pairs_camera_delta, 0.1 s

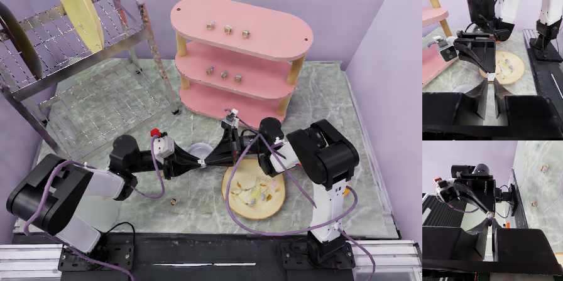R -7 54 900, -99 9 -6, -1 51 86, 8. L -42 61 889, 99 -10 8, 12 85 -52, 13. Camera 947, 1 -51 -86

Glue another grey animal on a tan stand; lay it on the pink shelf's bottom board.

R: position x=-4 y=+3 z=+1 rotation rx=-0.3 ry=-0.1 rz=-0.1 grip=-7 | L: position x=+1 y=+1 z=+0 rotation rx=+0.0 ry=+0.0 rz=+0.0 grip=-6
